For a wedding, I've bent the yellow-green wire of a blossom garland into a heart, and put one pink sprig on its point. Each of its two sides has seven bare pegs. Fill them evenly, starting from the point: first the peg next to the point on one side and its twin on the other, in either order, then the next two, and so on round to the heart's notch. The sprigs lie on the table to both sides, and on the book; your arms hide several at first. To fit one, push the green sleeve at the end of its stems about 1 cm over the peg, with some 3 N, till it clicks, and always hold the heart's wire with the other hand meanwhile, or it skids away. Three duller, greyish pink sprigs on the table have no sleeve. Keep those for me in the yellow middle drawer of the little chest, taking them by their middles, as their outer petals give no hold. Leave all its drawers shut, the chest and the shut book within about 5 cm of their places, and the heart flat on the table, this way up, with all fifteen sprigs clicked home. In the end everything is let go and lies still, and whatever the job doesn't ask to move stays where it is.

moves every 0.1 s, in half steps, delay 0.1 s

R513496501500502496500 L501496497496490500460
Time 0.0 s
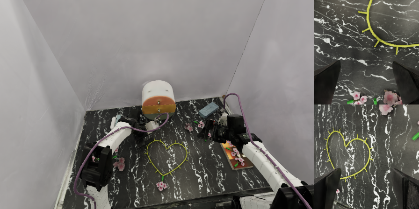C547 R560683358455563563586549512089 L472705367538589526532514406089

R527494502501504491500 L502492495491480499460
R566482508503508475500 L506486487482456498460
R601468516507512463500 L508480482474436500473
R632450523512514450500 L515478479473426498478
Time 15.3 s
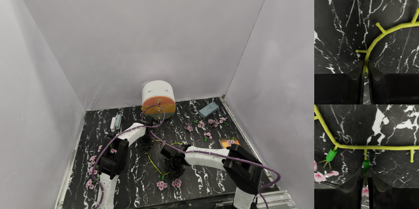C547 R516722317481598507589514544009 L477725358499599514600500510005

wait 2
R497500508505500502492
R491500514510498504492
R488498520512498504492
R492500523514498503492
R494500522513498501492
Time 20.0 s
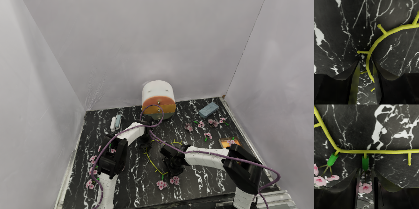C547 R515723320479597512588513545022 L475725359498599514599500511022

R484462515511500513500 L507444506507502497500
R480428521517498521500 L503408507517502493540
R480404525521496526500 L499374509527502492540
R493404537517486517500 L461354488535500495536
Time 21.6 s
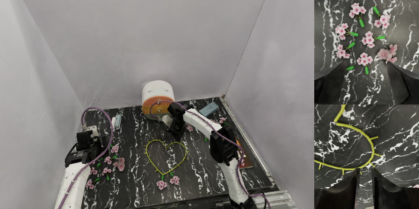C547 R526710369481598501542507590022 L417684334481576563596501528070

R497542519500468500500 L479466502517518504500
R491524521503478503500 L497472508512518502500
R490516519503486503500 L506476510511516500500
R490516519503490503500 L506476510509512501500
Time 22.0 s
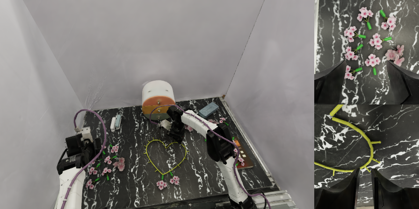C547 R527715369484599497530508595022 L412682332482573566597501525070

R490516517503492503500 L506476510509510501500
R490514517503494503500 L506476510509510501500
R490516517503494503500 L506476510509510501500
R490514517 L504476509509508501500
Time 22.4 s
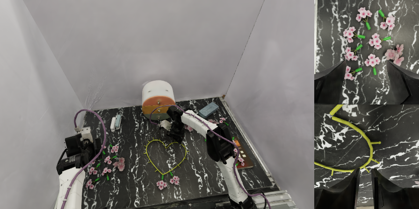C547 R527716369484599496528508596022 L413682332484573567597500523070

R491508514 L501478508509504501500
R492500512 L501480508507502502500
R495496509 L498484507
R496496506 L498488507
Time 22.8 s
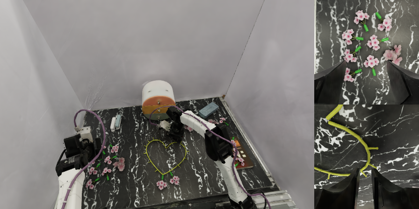C547 R526718371483599497526508596022 L413681333486571569598500521070

L500492504
hold
hold
hold
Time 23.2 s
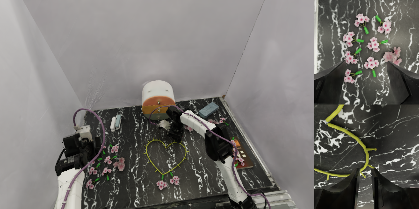C547 R526717371482598498525507596022 L413679334485570570598500520070

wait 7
L501512513496494495460
L502524527493488492460
L508552568483472483471
L514576600473458476500
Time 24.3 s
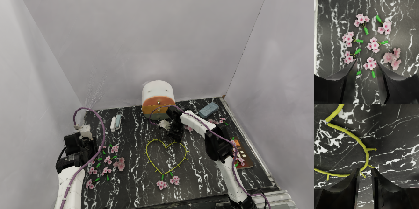C547 R526717371482598498525507596022 L413681336485572568597499523031

L514594628470442473500
L512602637470428473500
L505604616472422479500
L502604592476420482500
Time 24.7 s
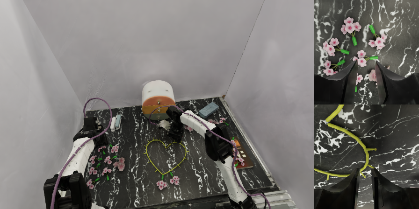C547 R526717371482598498525507596022 L416696356482585550589493544030

L501598545476430488500
L499594513477438490500
L500570489481454495500
L500552483484466498500
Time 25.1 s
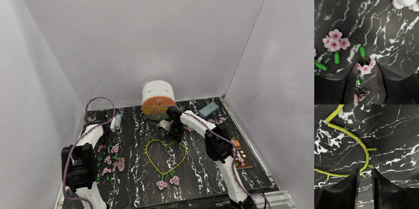C547 R526717371482598498525507596022 L417711368476590535571492570030

L501530480487478501500
L502516482490486502500
L501512480490492502500
L502514478488496503500
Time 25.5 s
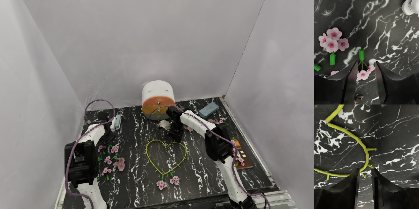C547 R526717371482598498525507596022 L416714369474591532564492577030

L501514476488498503500
L501514476488498503500
L503514480490498502500
L502512484492498501500
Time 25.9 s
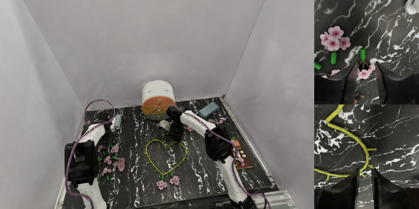C547 R526717371482598498525507596022 L416715368473591530563494578030

L500510489494500502500
L500506494
L499502496
hold
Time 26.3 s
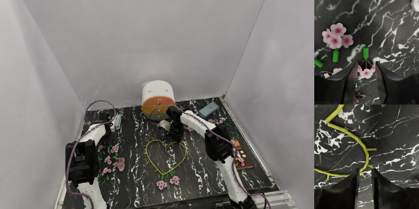C547 R526717371482598498525507596022 L416716366472592527562496578030

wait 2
R500508500497500499500 L502512499497500499500
R500516500 L504522500
R500528500495500498500 L504534500495500498500
R501542497492500497500 L503540501493500498500
R501546497492500497500 L501540502
